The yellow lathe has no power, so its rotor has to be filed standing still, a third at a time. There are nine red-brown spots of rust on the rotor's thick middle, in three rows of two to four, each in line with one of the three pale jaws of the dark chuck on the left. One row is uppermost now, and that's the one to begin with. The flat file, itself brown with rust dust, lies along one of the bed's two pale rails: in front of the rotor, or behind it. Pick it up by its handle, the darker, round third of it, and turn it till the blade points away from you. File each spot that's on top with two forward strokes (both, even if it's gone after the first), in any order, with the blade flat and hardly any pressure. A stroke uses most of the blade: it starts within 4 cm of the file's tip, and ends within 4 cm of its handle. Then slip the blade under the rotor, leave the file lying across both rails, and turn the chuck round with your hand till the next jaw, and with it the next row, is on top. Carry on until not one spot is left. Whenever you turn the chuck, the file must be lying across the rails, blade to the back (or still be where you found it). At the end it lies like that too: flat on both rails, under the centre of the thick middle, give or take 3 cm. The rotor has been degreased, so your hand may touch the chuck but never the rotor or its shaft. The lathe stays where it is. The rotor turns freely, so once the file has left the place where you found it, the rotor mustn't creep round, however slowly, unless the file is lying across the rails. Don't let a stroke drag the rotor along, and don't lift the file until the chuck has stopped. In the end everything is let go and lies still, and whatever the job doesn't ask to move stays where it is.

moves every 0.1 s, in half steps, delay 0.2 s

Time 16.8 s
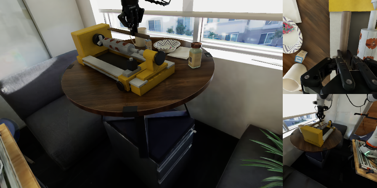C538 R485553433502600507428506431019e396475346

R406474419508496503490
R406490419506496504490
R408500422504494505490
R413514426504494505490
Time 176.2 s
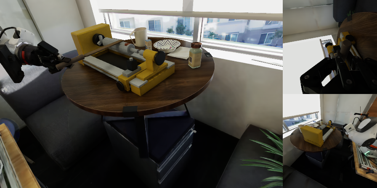C538 R429558381595521479482597518020e355453318

R568524566
R572524571
R573522572
R572518575
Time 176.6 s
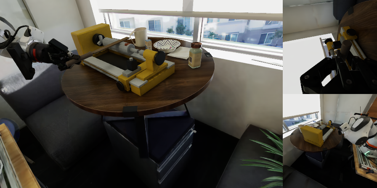C538 R437559389596521480483597519020e358454325

R572516575495502504490
R571514573495502504490
R571512573493502505490
R565512569493500505490
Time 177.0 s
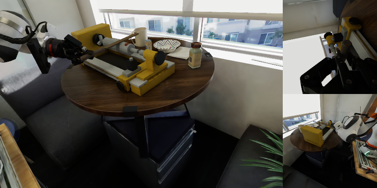C538 R447559399595521479483596521020e363457333

R561512564493500503490
R546512551494500502490
R534512538494500502490
R518490523494500502490
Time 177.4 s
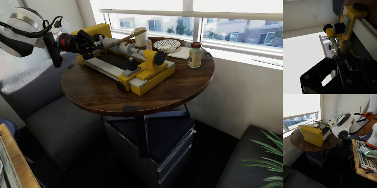C538 R456559407595522479483596520020e366459339

R504468511494500502490
R479458485495500504490
R456456459
R441460441495502504490
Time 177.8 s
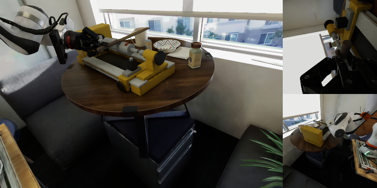C538 R459556410595521479483597520020e367460340

R422470425495502504490
R412478416494500502490
R408484411
R408488407
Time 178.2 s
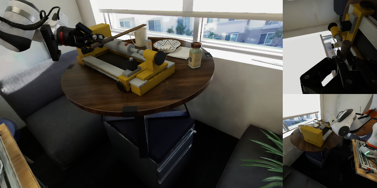C538 R452552404595522479482596520020e363457332

R407490405
R410492406
R412496407
R415502409
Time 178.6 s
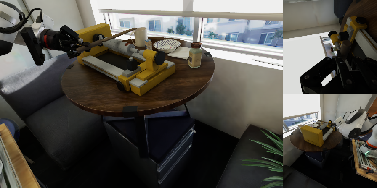C538 R441551394595523480481597518020e358454323

R422514415
R426524419
R450532442502504499490
R470534462503504501490
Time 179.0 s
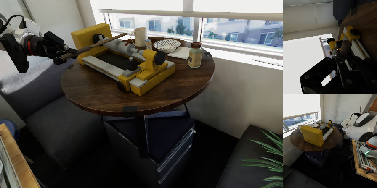C538 R431554384595523480480596517020e354453315

R486526480
R492524490
R500524500
R507526508
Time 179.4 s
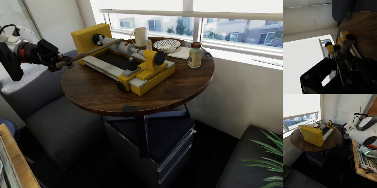C538 R428557381595523480480596519020e353453314

R523526525
R540526542
R559526557
R568526566
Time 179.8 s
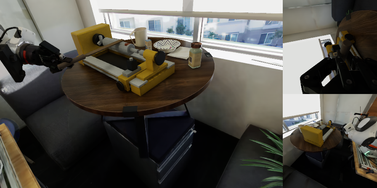C538 R430559383595523480481596519020e355453318

R573526572
R574524574
R572520575
R572518575
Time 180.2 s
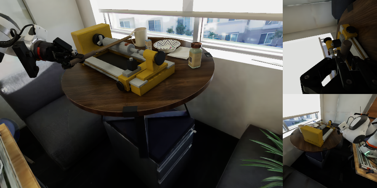C538 R440559392595523480481596521020e359455326

R571516573495502504490
R571514573495502504490
R565514569494500502490
R559514563493500503490
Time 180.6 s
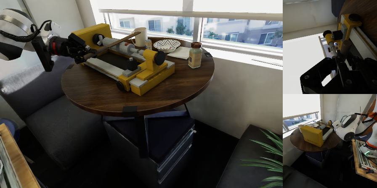C538 R450559401595523479482596522020e364457335

R545512549493500503490
R532510537493500503490
R515488522495500504490
R504466509495500504490
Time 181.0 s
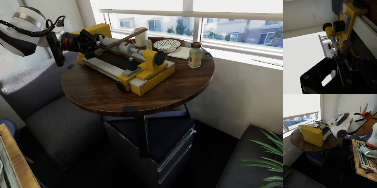C538 R457559408595523479482596521020e367459340

R486458480494500502490
R468456450494500502490
R457460427494502502490
R442470407494502502490
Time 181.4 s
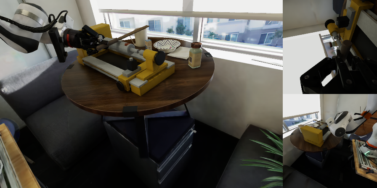C538 R458554410595522479482596521020e366459338

R434480397494502502490
R428484393494502502490
R441488415
R439490414
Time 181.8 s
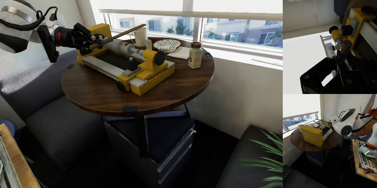C538 R453551399595522479482596520020e362456329

R438492412
R433494404
R444492421
R442490417
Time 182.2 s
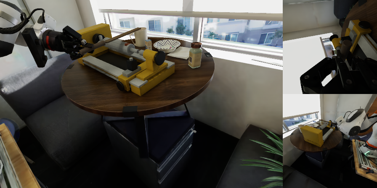C538 R447551389595523479481596518020e358453319

R443488413
R438488408
R448488422
R448488432
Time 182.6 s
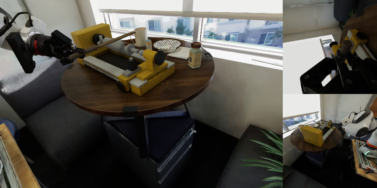C538 R441551379595523479480596518020e354453310

R450490442
R453492450
R461494461
R478496476
